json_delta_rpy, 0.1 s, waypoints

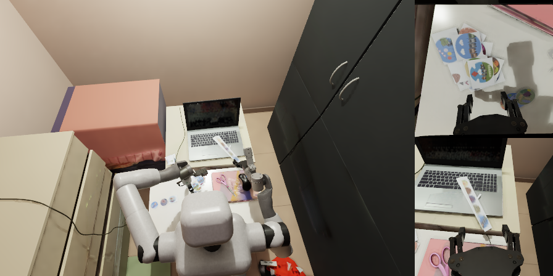R 470 -228 179, 82 11 -57, 14 -99 1, 72. L 367 106 42, -1 -2 -100, -90 -44 1, 57. Camera -93 9 1322, 54 -4 -84, -10 -99 -2

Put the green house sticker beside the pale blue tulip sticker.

{"left": {"position": {"x": 9.0, "y": -6.9, "z": 0.3}, "rotation": {"roll": 0.5, "pitch": -0.5, "yaw": 0.1}, "grip": 0.81}}
